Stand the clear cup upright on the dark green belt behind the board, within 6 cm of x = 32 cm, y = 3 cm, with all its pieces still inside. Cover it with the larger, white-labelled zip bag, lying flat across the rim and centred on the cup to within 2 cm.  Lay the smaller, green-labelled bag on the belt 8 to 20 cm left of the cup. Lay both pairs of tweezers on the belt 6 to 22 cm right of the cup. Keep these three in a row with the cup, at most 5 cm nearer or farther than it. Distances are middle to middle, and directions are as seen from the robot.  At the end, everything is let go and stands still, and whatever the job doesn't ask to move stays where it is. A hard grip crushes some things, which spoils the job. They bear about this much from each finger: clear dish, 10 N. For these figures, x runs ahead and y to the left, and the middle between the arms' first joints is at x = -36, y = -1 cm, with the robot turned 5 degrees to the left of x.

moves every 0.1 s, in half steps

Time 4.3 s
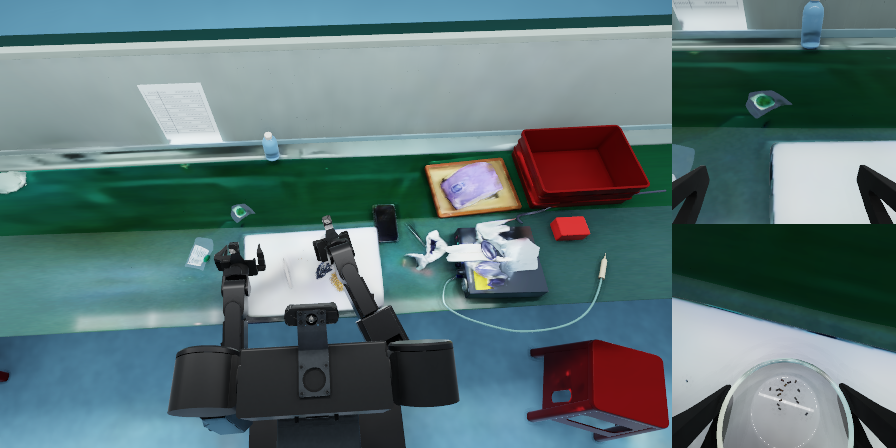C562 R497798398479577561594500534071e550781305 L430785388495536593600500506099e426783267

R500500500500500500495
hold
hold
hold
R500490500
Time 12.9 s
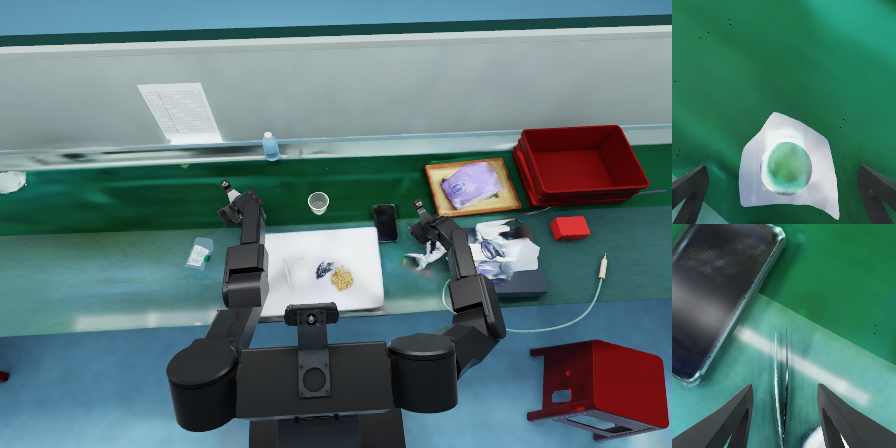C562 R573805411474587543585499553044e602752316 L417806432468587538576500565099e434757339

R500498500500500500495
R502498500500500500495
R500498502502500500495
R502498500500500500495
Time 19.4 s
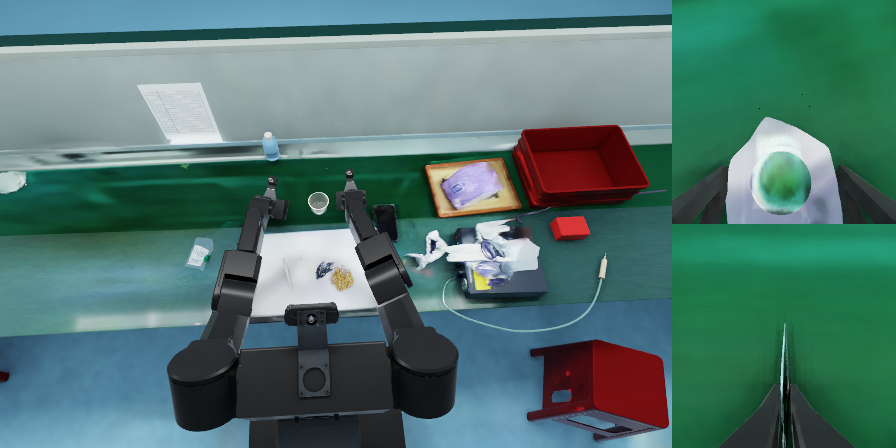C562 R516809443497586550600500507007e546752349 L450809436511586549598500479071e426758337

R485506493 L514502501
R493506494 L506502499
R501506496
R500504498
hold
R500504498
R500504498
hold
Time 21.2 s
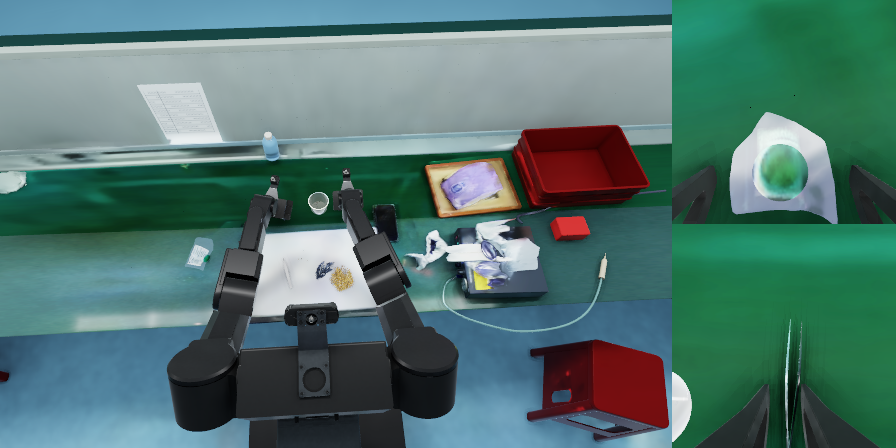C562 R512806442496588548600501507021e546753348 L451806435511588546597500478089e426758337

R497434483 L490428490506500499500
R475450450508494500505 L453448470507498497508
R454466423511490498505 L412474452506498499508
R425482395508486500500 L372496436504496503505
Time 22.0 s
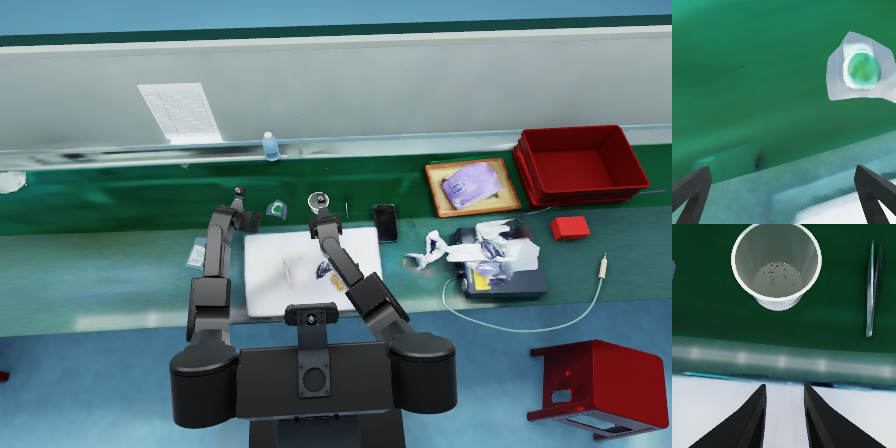C562 R491797409492585552599499516025e544771327 L424798417513587548597499477096e407766317

R401480384507484506500e481528453 L379494433
R409480386508486502500 L381494433
R409482384507488504500 L383494432
R403488385505484505500 L387496434
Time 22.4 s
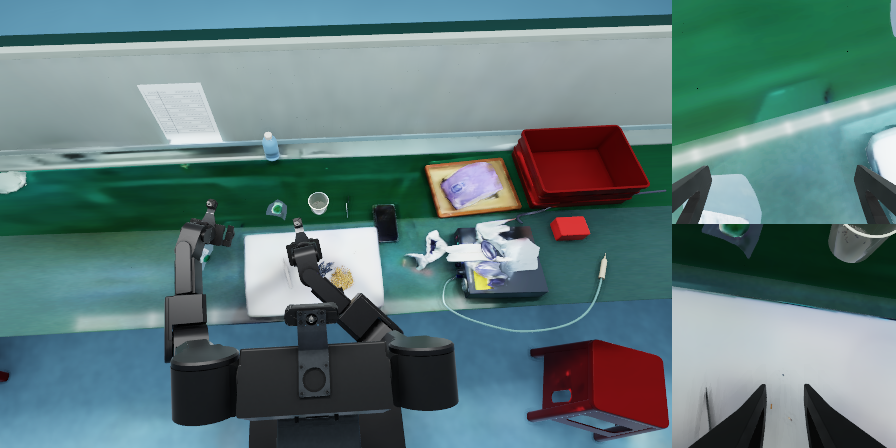C562 R474794387488583555597498524025e539776318 L403798405513587548597499477096e395765305

R412492390503486505500e466516458 L390500437
R443510427502492502500e480508476 L422514454
R466526456502494500500 L449530467
R490538480 L475538481
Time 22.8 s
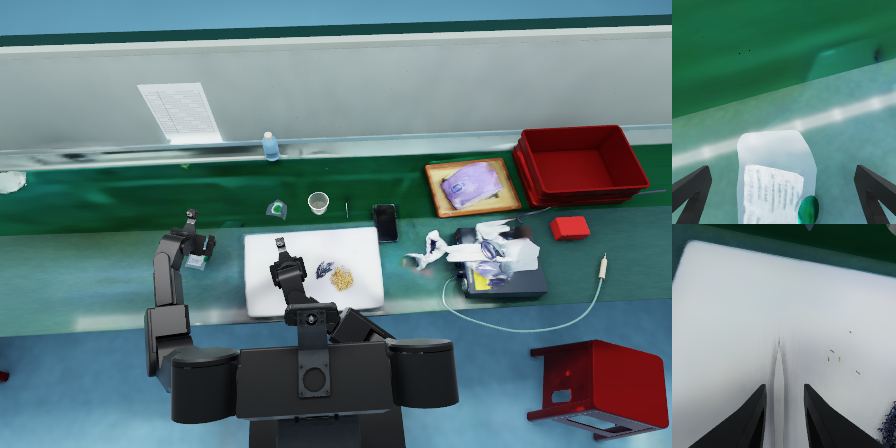C562 R464796375483581556596500529025e534778313 L391800399512586551597500477096e388763297

R496544487 L483544482
R498530489e505500503 L487532485
R500516492e507498507 L491518486
R500506498 L493512486
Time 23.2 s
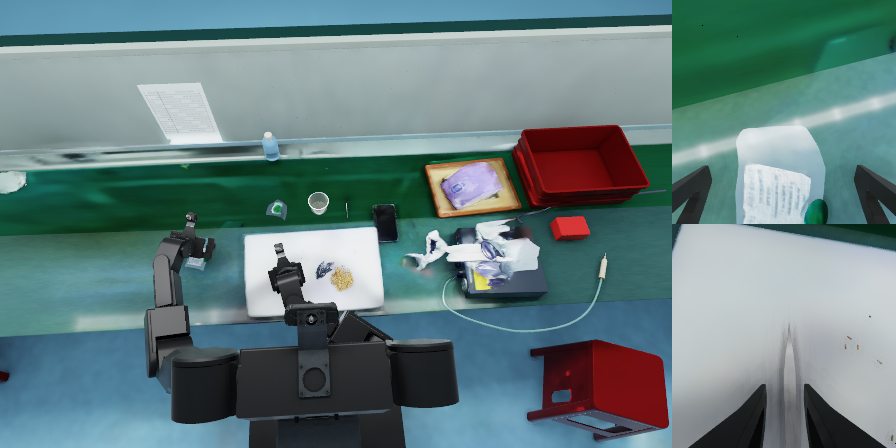C562 R462800373483582554596501529025e534779311 L390803399512586550598499478096e388763297

R505500505 L492510488
R505502505 L492510488
R505502505 L492508488
R505504503 L496508491
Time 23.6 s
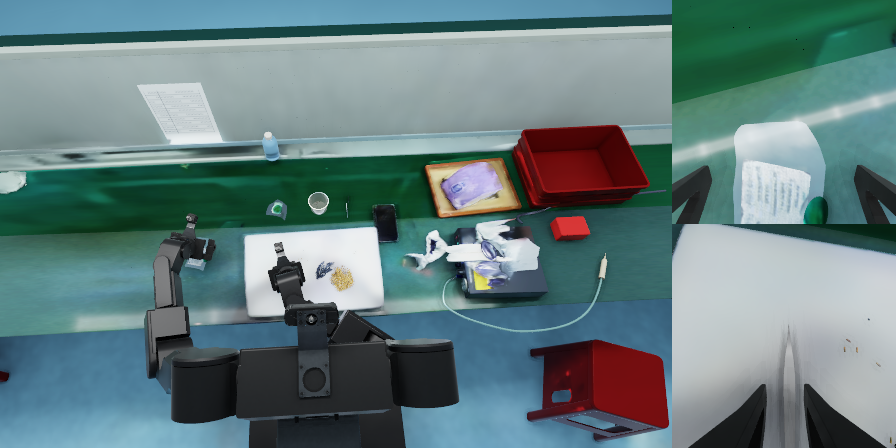C562 R462800373483582554596501529025e534778312 L390805398512586549598499478096e388763296

R506504501 L495504495
R506504501 L496498499
R504504501 L496498499
L496498499
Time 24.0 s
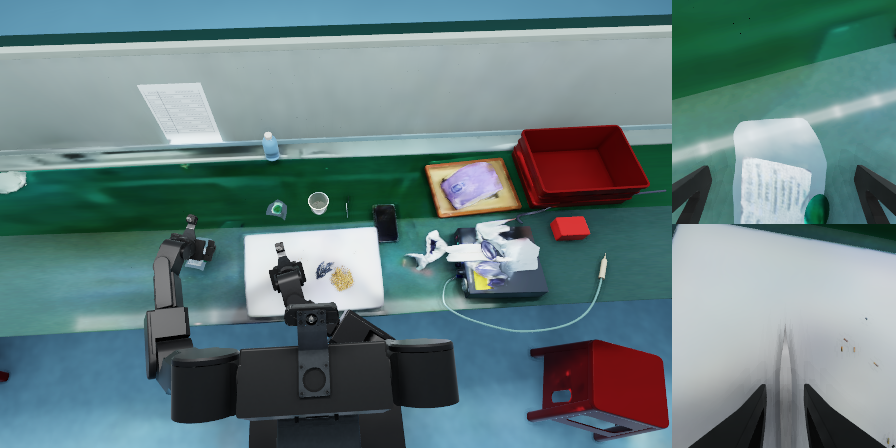C562 R463800373483582554596500529025e535778312 L389805397511586549598500478096e388763296

hold
hold
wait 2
R500508502 L498510498500502500500
R500516502 L497520495500504500500
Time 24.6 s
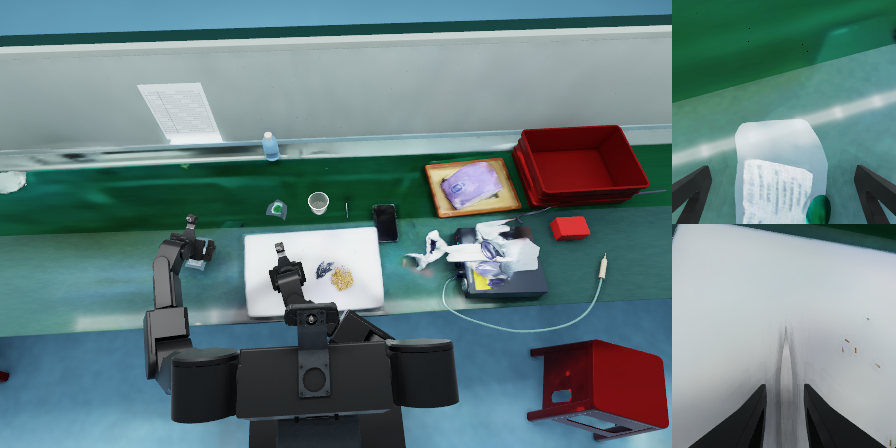C562 R463801374483582555596500529025e535778312 L389805398512586550597500477096e387763296

R502522500 L496528491
R502522498 L496530491
R502520498e510496512 L499524496
R503518496e509494514 L500520498
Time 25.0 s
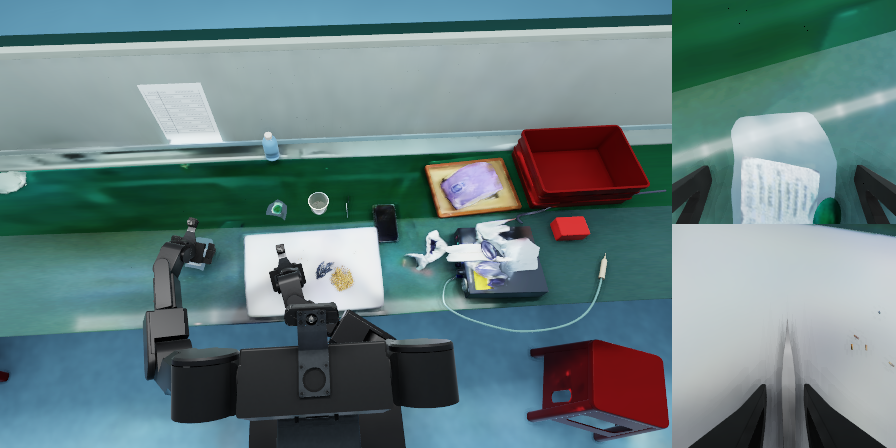C562 R462804373483583554596501529025e535778312 L388809397511586549597501476096e387763295

R504512501 L500516498
R502506502 L502514498
R500506500500502500482 L504510501498500498467
R502506498500502500482 L504508499498500498467
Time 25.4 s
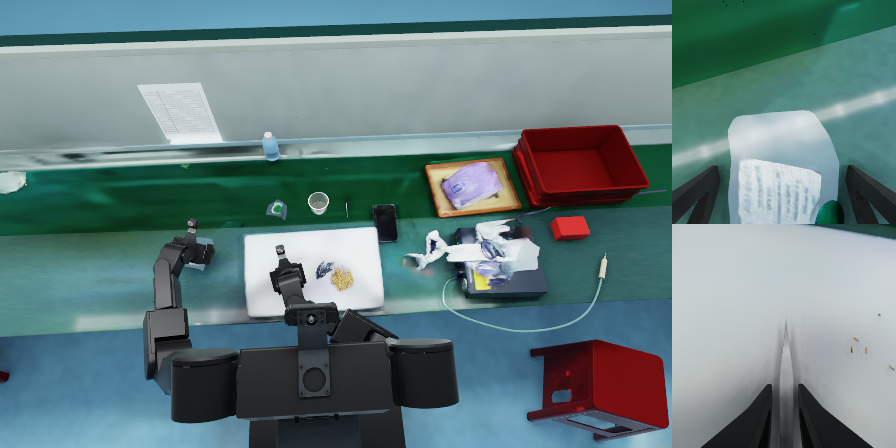C562 R462805374483582555596500529014e536778314 L389810397512586549597501475078e387763295

R502506498498502500490e503498505 L502508500498500498479
R500506498e503498507 L500506500498498498492
R500506498 L500508500498498498492
R503506496 L502506500498498498492
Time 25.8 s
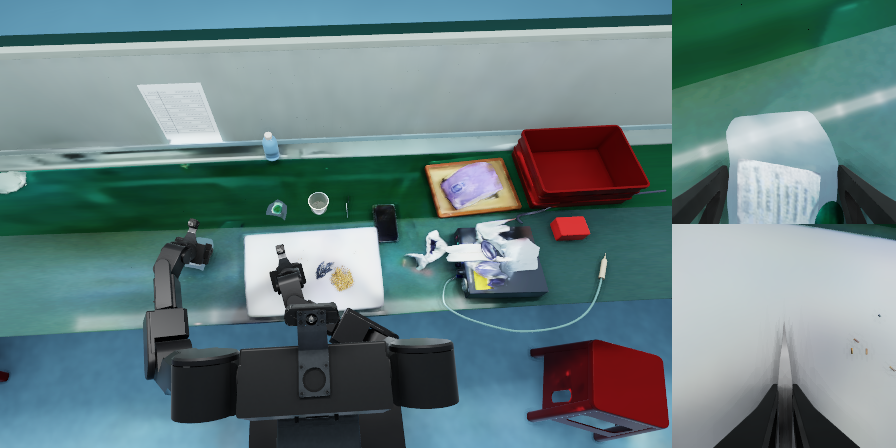C562 R462805374483581555596500529010e536777314 L389810397512586550597500475072e387763295

R503490496 L500494500
R502474498 L502478500
R500448500 L502452500
R497428504 L503430505
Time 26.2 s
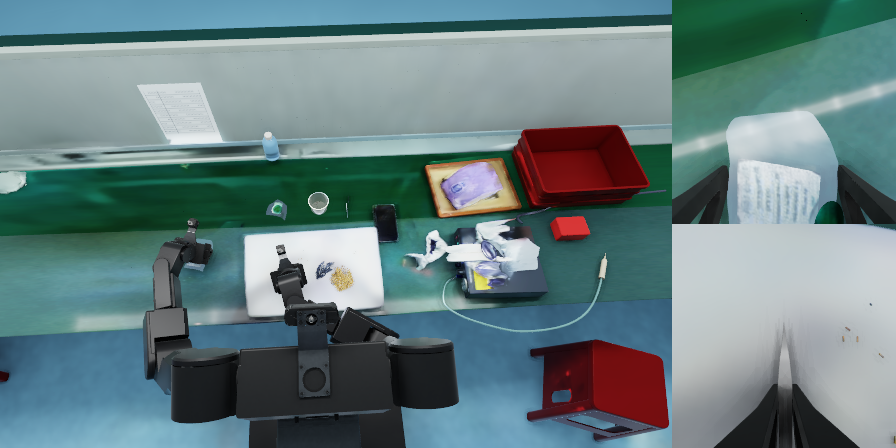C562 R464803372486584552596498528010e536777316 L389808395512588545597499476072e387763295

R490432510507498506500 L500438510508502500490
R488458508509498508500e502490523 L500462512510502500490
R492482500503498505500e502494513 L502482509
R494488499 L505484507
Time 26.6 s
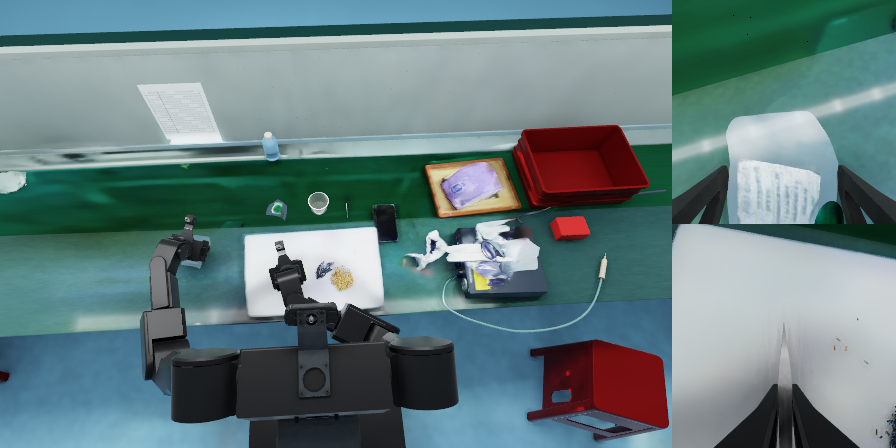C562 R463798373485583553596499529010e537776319 L388803396512588547597500476072e386762295

R495482505 L505484505
R493482505 L505484505
R493486503 L505490505
R496492501 L502496502
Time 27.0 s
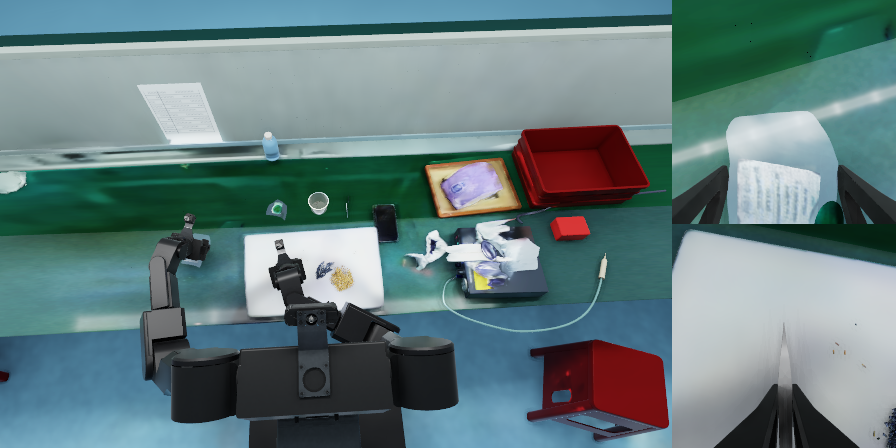C562 R463796374484582554596500529010e537775319 L389802396512587548597500476072e386762295

R496496499
R498496500
hold
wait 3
R522490523500504500500 L530486514500502500490
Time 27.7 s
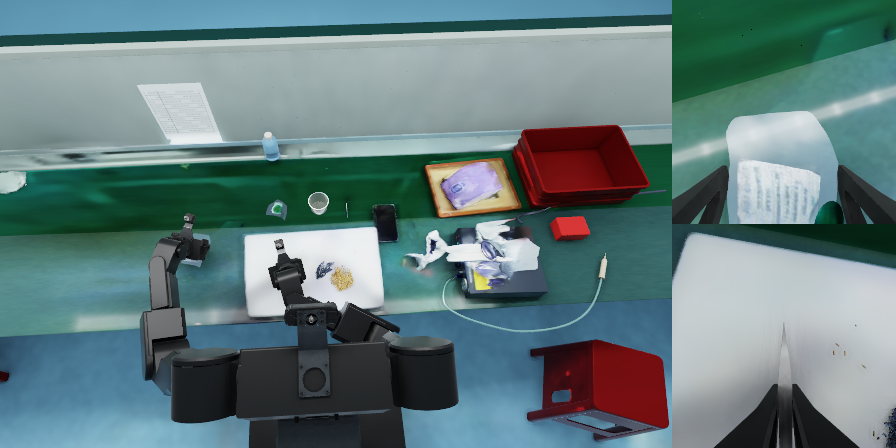C562 R463795374484582554596500529010e538775320 L388801396512587548597500476072e387762296

R542480547500508500500 L558472526500506500490
R573484582502510500500 L603464547502510498490
R596498601502512498500 L636462566504512499490
R611510608501514496500 L649468569504512501490
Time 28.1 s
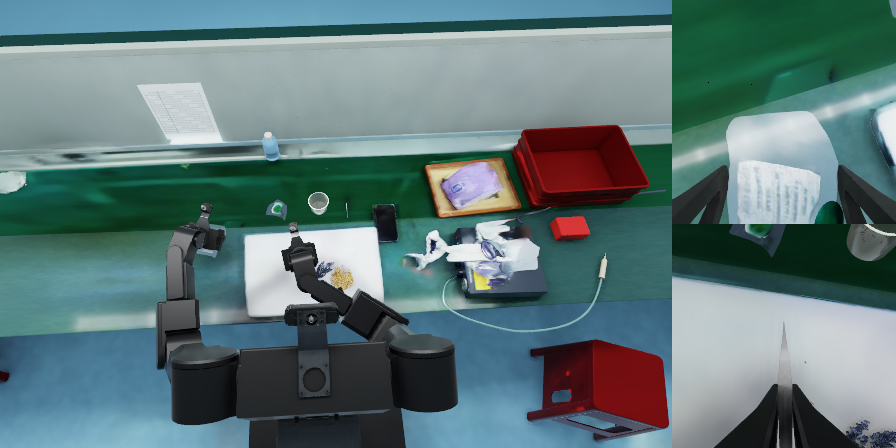C562 R475792388484582556597502525009e545772326 L406796404514587547596499473072e394765303

R609514608499514496500 L648470566502510500490
R611518608499514496500 L644470564502510500490
R611520608497514495500 L644468566502512500490
R613522606497514495500 L642474563500510500490
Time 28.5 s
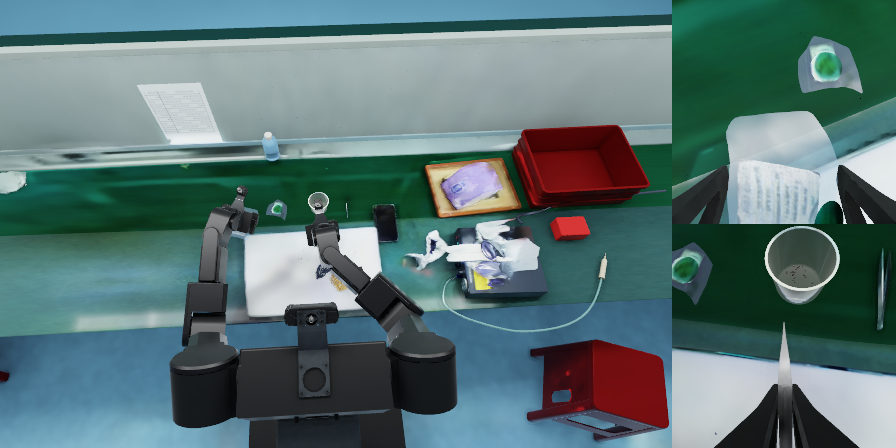C562 R492793409488581557598502519009e554766333 L433789416517586549594500467072e408766318

R613520608497514495500 L638480563498510502490
R616522605497516495500 L637488558496510501490e571470582
R618524605497516495500 L637490558496508501490
R613530598495514497500 L637498560495510503490
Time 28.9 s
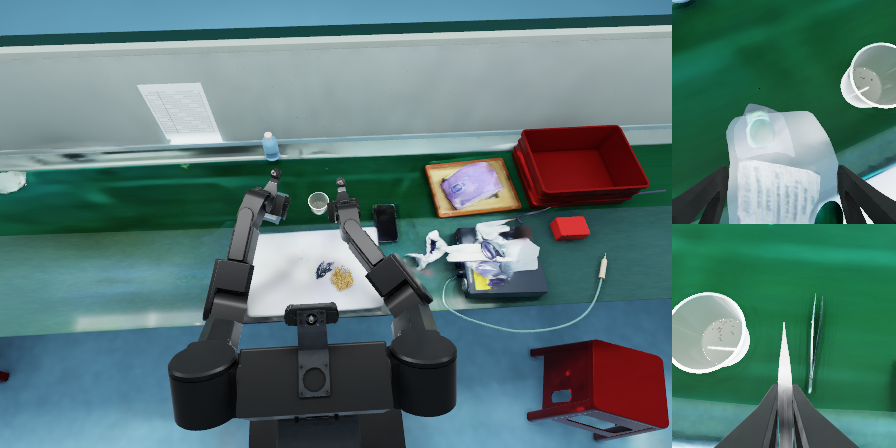C562 R510794430491580559599501514009e560759340 L458784428521585548593499462072e422760333

R610536592493516496500 L641506559495510503490
R586552560493512496500 L638516556495508505490
R559568532493508496500 L631522551493508505490
R534576505493506496500 L593538533491506504490
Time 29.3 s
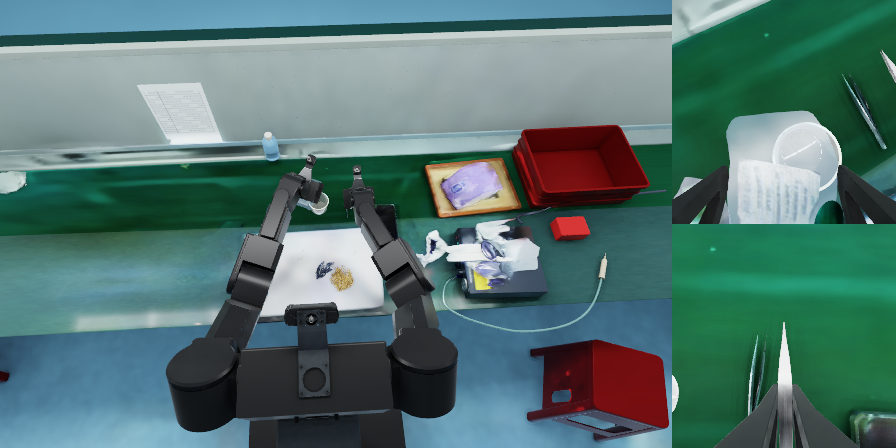C562 R523800442495580559600499509009e560753346 L485783440525584548590498457072e438750346

R522572494492504498500 L555552519493502507490
R504552493494502501500 L515560505493500507490
R494544491494502501500 L497562495490500508490e504480513
R493530493 L493540494494500507490
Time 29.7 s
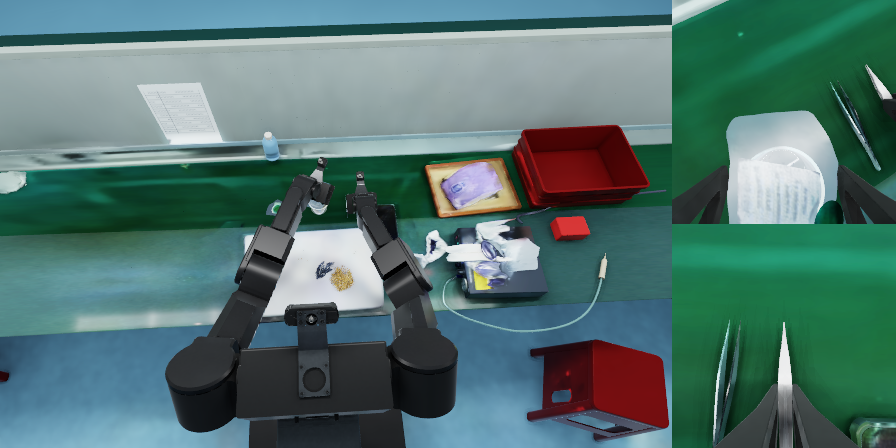C562 R525808442497582558600498508009e559753346 L491791441524586545590497456072e444745350

R497518493 L492514500499500506490
R501510496 L491502504
R499508496 L491502502
R499508496 L491504502
R499508496 L491502502
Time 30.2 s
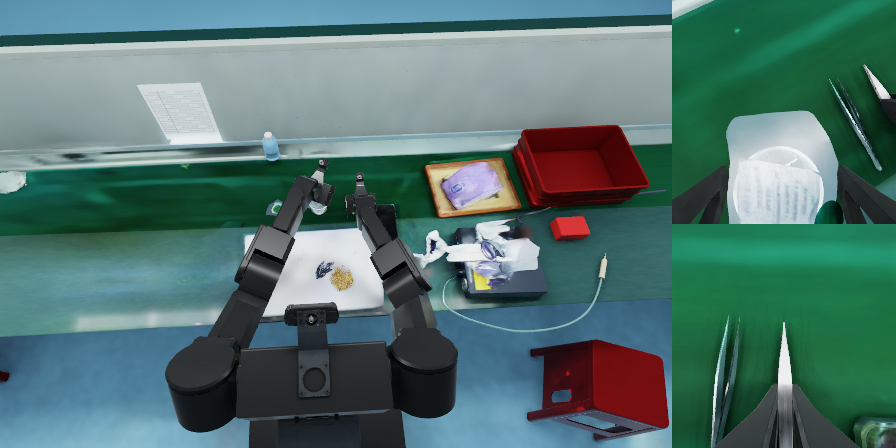C562 R525809442497582557600498508009e559753346 L491792441524586545590498456072e444744350

R499508496 L491502502
R498506498 L491504502
R498504498 L492504500
L494504499
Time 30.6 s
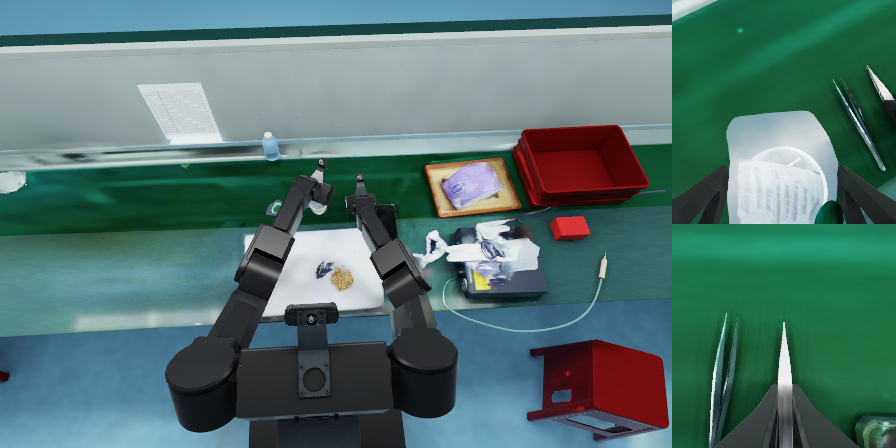C562 R525809442497582557600499507009e558753346 L491792442523586545590499457072e444744350

hold
hold
hold
hold
R498500500500500502513 L504508499
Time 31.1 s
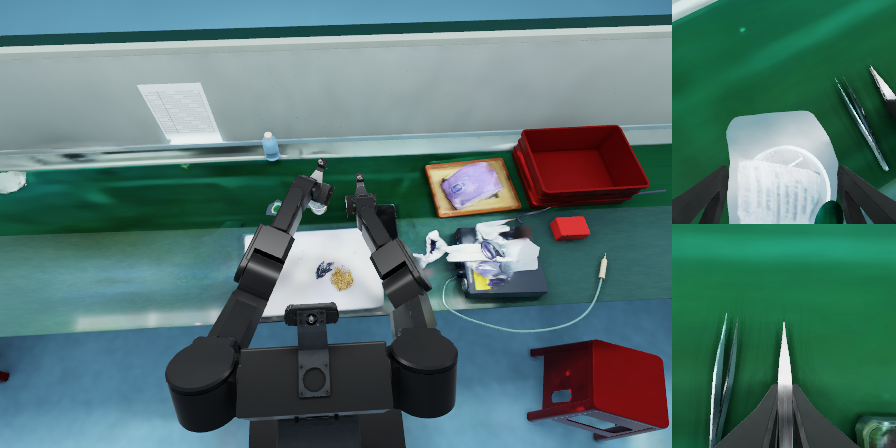C562 R525809442497582557600499507011e558753346 L490792442523586545590499457072e444744350

R498500500500500500513 L506516499
R500500500500500500510 L505522497
L505520497
L506512499
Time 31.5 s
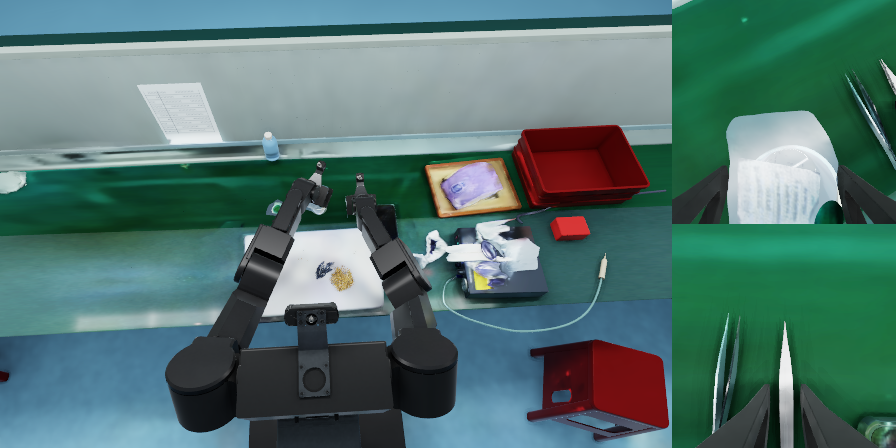C562 R524809442496582557600500507021e558753346 L489796442522586545591499458072e444744350

L508506500
L510498500500502500514
L512496500500502500509e503488507
L512494500500502500507e501488506
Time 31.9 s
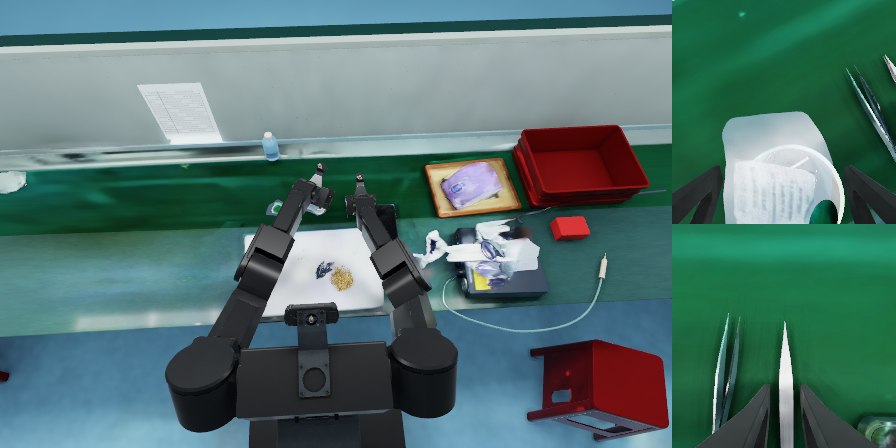C562 R524809442496582557600500507021e558753346 L490797441521587545590500457081e444743351

L510494502
L505494503
L504498501
R500486500 L502484500
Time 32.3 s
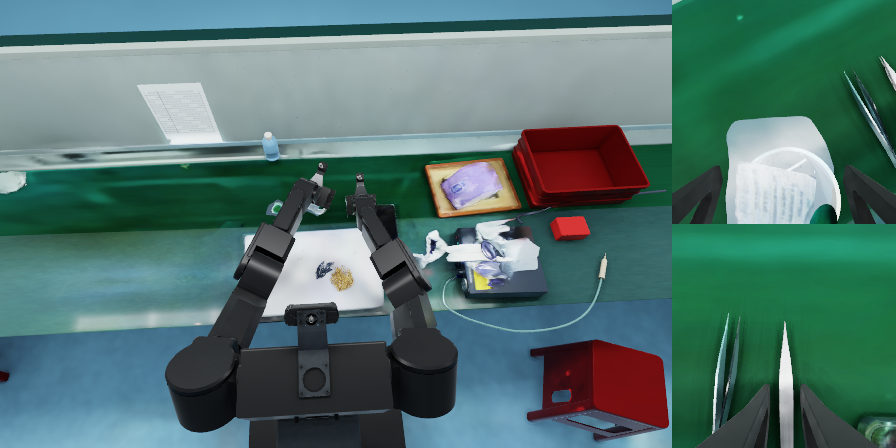C562 R524810441496583556600500507021e559753346 L490797442521587544590500457081e444742351

R500470500 L502472498
R507440495 L504446493
R511420486 L499426485505500495500
R540406463508498500540 L478424459506500493519
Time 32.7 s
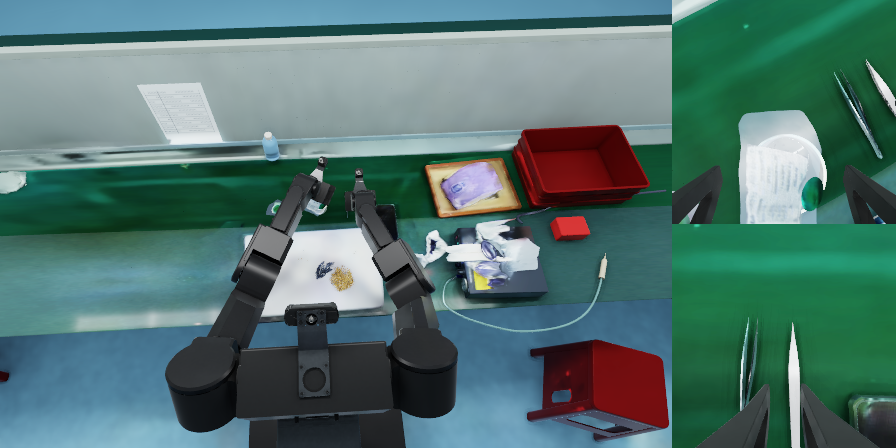C562 R524799438495584555600501507027e563754344 L489787439520588543590501457084e441746349

R559406440507498497540 L462430433505502495519
R569418420509498498540 L452438413507502493512
R567424411508498500540 L452442403509502494500e418560432
R554442423506498501535 L464452417509502494500e428540445
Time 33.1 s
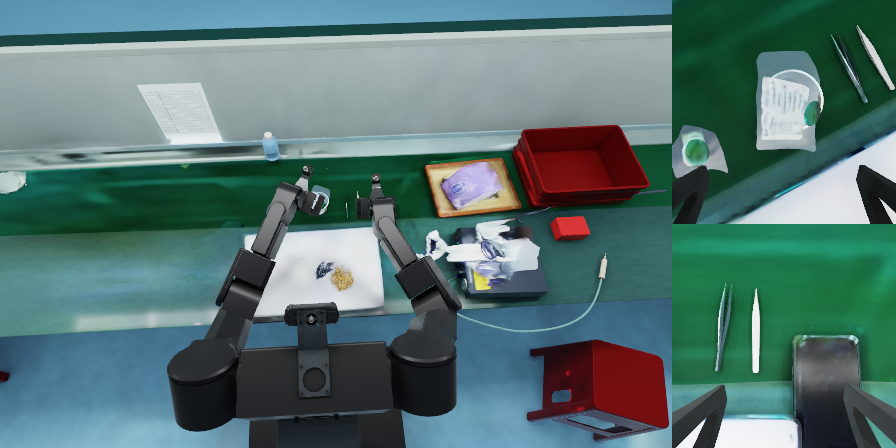C562 R536787423496584555600500507087e579757333 L478778423520588543591499459099e429757338

R546454442508498500519 L466464436508506500500
R524470472506498501506 L493480462505506497500
R513484488 L508490481503504496500
R507494497 L510498490
